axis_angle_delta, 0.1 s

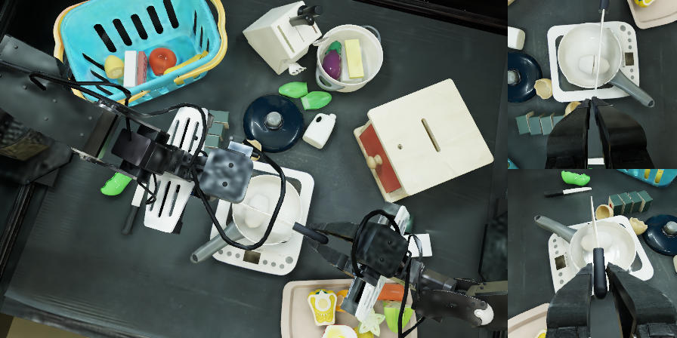R -63 -71 143, 17 84 -52, 98 -21 -2, 12. L -35 76 172, 0 -48 -88, -100 0 0, 0. Camera -105 4 733, 19 6 -98, 26 -97 -1

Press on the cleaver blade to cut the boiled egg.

right position: 0.4 0.0 -0.4; rotation: -0.51 0.31 -0.80 0.5; gripper: 0.0
left rotation: 0.35 0.00 0.94 0.1
